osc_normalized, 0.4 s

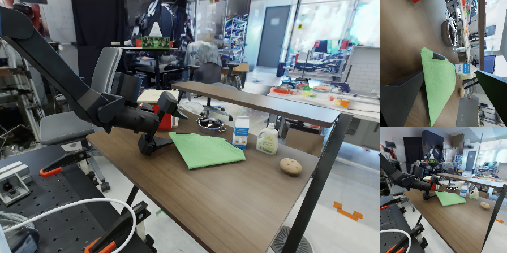R 593 51 67, 88 -23 -41, 34 -30 89, 85. Camera 253 -336 311, 65 64 -41, 71 -71 2

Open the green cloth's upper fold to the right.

[-0.066, -0.094, 0.133, 0.198, -0.402, -0.077, -1.00]
